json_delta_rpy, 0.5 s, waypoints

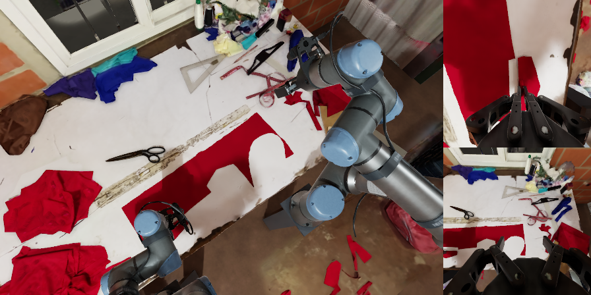R 369 -403 427, 47 -1 -88, 1 -100 2, 88. L 261 188 35, -1 0 -100, -100 4 1, 9. Camera 102 30 1112, 28 -19 -94, -56 -83 0

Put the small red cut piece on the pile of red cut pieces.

{"left": {"position": {"x": 1.5, "y": -0.1, "z": 28.4}, "rotation": {"roll": 0.0, "pitch": -0.2, "yaw": 0.0}, "grip": 0.00}}
